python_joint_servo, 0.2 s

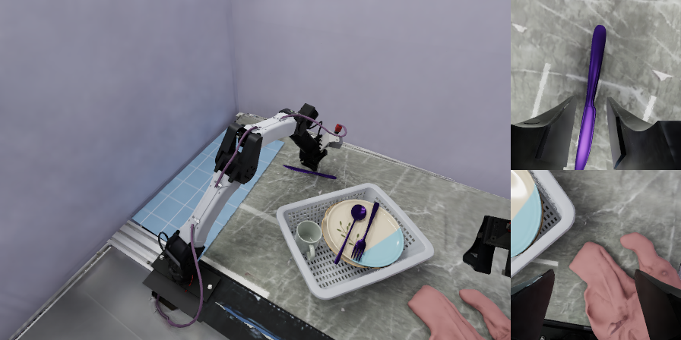R joints -9 64 70 -57 -12 -15, 267 -319 233, 65 11 -76, 18 -98 1, 86. L joints -13 144 130 -48 35 52, 545 109 55, 25 -64 -73, -95 -30 -6, 33. Camera -120 6 703, 60 33 -73, 48 -88 -1
right.servo_j([-0.152, 1.113, 1.226, -0.997, -0.210, -0.260])
right.gripper.move(0.086)
left.servo_j([-0.219, 2.520, 2.272, -0.839, 0.610, 0.916])
left.gripper.move(0.033)

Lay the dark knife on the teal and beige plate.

left.servo_j([-0.218, 2.521, 2.274, -0.841, 0.628, 0.917])
left.gripper.move(0.034)
